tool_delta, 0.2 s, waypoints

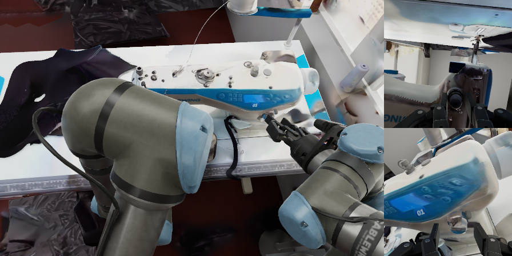R 256 615 346, -29 44 85, 90 42 8, 53. L -73 643 359, -6 8 100, -99 13 -6, 30. Camera 764, 3 89 46, 100 -4 0

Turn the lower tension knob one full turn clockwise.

R500500500500500500499 L500500500500500464499
